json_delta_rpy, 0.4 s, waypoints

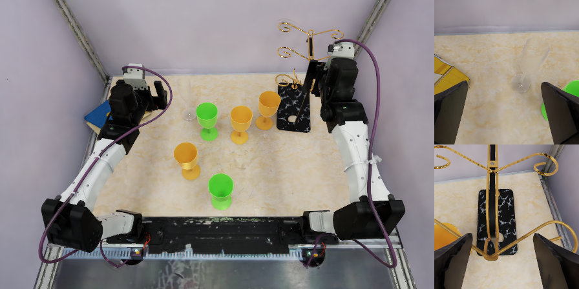R 414 -326 334, 93 -18 -32, -18 -98 3, 70. L 412 230 290, 97 -12 -20, -11 -99 6, 87. Camera -162 -15 954, 48 3 -87, 1 -100 -3

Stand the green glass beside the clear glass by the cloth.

{"right": {"position": {"x": 73.6, "y": 5.4, "z": -4.3}, "rotation": {"roll": 4.6, "pitch": 14.8, "yaw": 2.7}, "grip": 0.68}, "left": {"position": {"x": -23.0, "y": -95.4, "z": -58.7}, "rotation": {"roll": 6.8, "pitch": 19.3, "yaw": -14.9}}}
